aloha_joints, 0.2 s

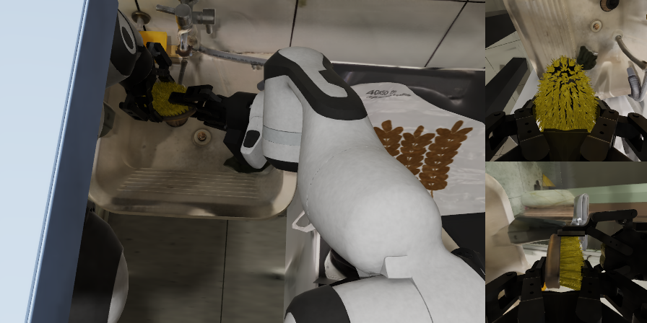R joints 16 29 14 -114 94 127 84, 505 243 517, -5 94 -34, -2 34 94, 36. L joints -45 13 60 -130 -38 126 -98, 502 287 509, 2 -33 -94, 100 5 0, 61. Camera 154 -11 1405, 31 12 -94, 36 -93 0
[-0.793, 0.219, 1.052, -2.276, -0.665, 2.192, -1.705, 0.72, 0.279, 0.513, 0.247, -1.988, 1.638, 2.210, 1.471, 0.43]

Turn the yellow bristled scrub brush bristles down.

[-0.798, 0.201, 1.062, -2.271, -0.639, 2.184, -1.722, 1.00, 0.280, 0.512, 0.248, -1.989, 1.640, 2.212, 1.416, 0.00]
